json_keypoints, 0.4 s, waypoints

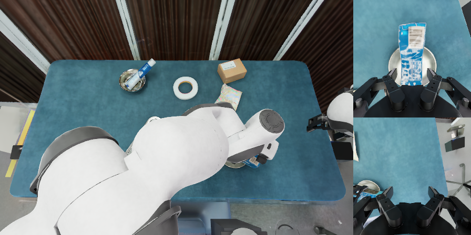R 382 -507 197, 0 0 -100, -29 -96 0, 85. L 358 -248 45, 0 0 -100, -85 53 0, 72. Camera 179 -8 831, 38 0 -92, 0 -100 -1
{"right": {"points": [381.8, -506.6, 316.6, 396.8, -456.3, 196.7, 366.5, -556.8, 196.6]}, "left": {"points": [357.8, -248.3, 165.3, 318.5, -223.9, 45.4, 396.6, -272.6, 45.2]}}

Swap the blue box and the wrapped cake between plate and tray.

{"right": {"points": [382.0, -506.3, 316.7, 396.9, -456.0, 196.7, 366.7, -556.5, 196.6]}, "left": {"points": [346.1, -244.0, 239.0, 306.9, -219.7, 119.1, 384.7, -268.1, 118.9]}}
